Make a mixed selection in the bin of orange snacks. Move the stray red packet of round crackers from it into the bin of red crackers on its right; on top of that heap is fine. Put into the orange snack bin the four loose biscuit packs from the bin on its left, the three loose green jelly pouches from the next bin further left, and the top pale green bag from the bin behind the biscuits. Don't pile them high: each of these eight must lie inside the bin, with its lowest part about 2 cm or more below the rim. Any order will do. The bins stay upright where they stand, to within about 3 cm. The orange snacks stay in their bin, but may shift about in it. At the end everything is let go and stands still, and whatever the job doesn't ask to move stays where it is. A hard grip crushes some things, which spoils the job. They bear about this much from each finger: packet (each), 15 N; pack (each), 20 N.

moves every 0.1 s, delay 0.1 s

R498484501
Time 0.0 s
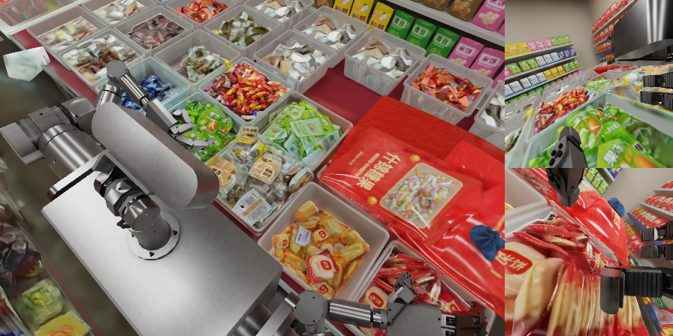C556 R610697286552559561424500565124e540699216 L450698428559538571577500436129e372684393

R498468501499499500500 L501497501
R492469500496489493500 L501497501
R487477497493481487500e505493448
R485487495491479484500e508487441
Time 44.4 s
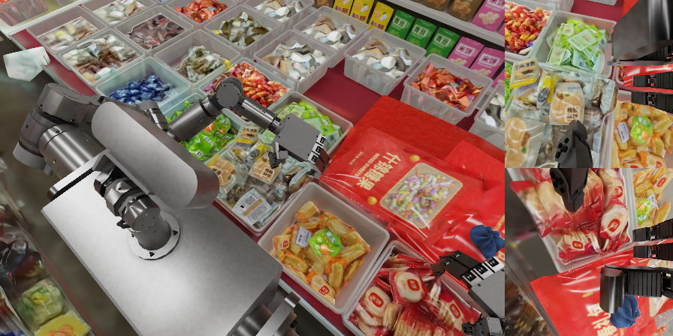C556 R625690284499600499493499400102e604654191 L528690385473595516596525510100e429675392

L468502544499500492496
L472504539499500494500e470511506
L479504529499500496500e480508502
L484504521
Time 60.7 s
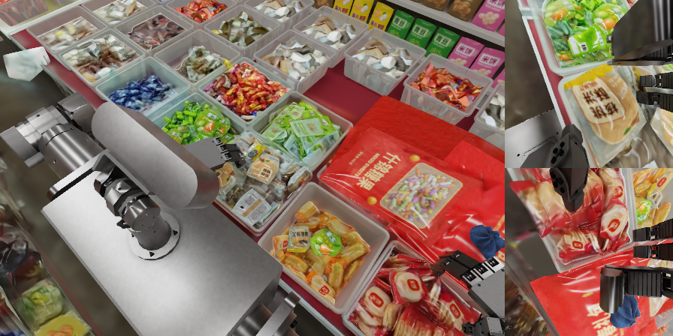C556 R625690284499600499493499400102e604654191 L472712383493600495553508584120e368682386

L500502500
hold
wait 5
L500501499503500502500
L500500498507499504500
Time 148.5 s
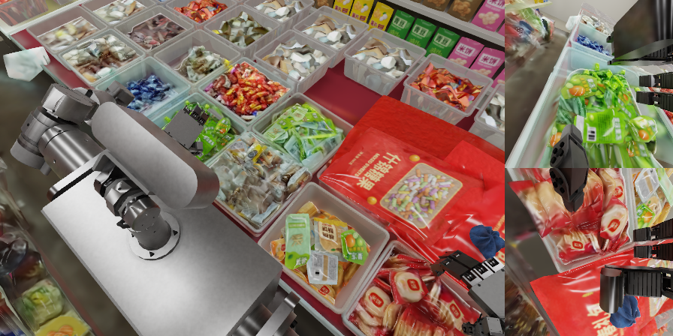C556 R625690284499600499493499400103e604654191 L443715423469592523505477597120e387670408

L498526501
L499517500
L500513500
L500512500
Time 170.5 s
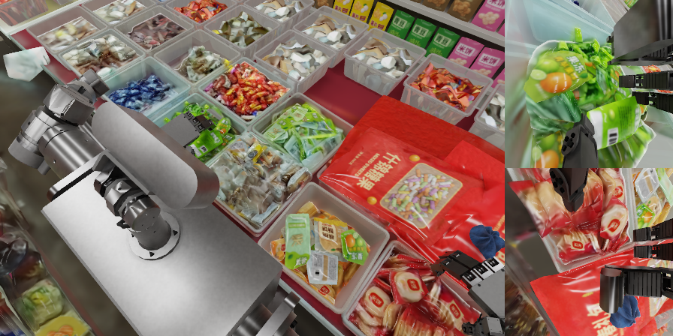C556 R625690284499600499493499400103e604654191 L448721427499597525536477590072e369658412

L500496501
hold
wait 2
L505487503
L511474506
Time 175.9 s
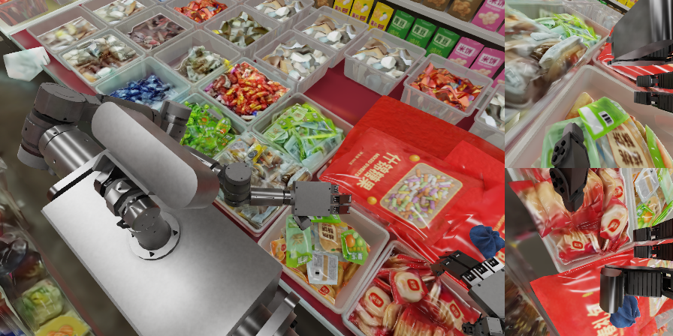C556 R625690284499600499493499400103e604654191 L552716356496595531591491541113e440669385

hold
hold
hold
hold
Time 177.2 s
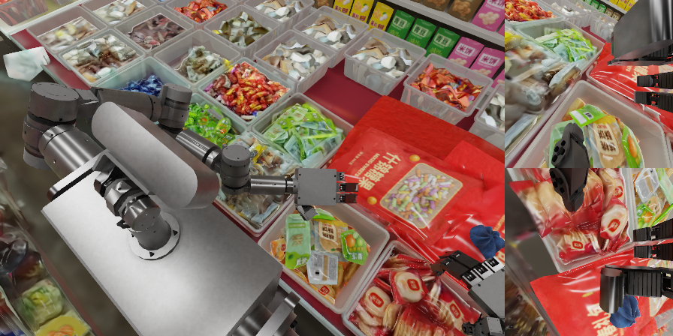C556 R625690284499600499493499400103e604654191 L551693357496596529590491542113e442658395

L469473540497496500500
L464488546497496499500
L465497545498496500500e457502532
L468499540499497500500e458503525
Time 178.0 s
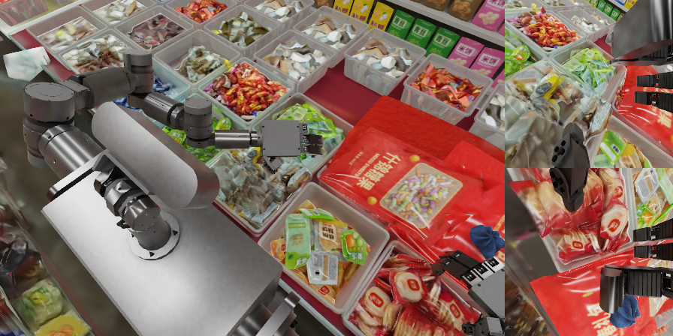C556 R625690284499600499493499400103e604654191 L528686384495597524587492549113e420651415

Le498505499
hold
hold
hold
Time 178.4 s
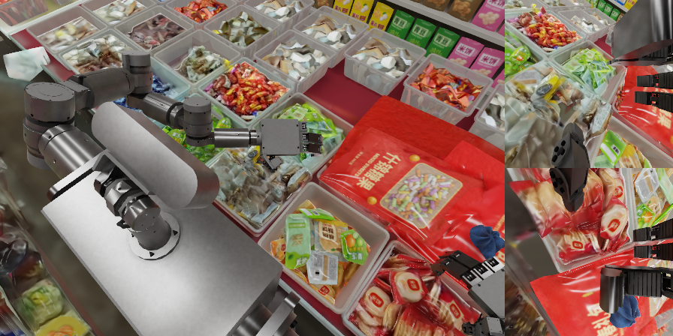C556 R625690284499600499493499400103e604654191 L529686384495597524587492549113e420652415

hold
hold
hold
hold
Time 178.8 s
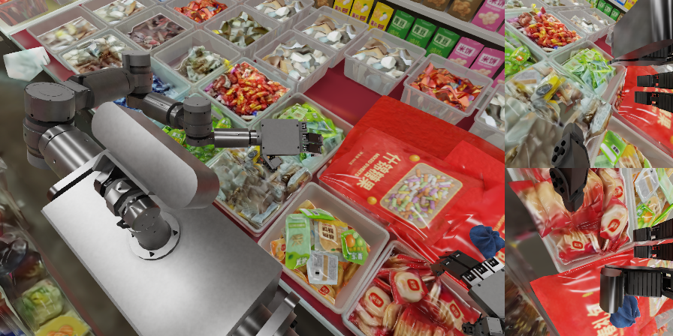C556 R625690284499600499493499400103e604654191 L529686384495597524587492549113e420652415

hold
hold
hold
hold
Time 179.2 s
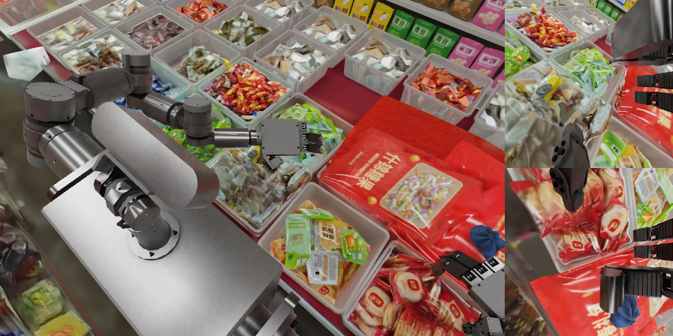C556 R625690284499600499493499400103e604654191 L529686384495597524587492549114e420652415

hold
hold
hold
hold
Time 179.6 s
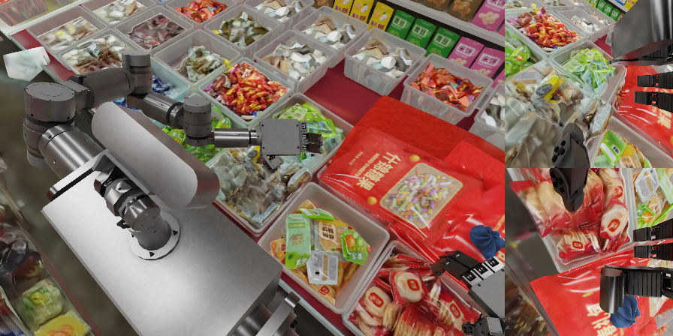C556 R625690284499600499493499400103e604654191 L529686384495597524587492549114e420652415

done
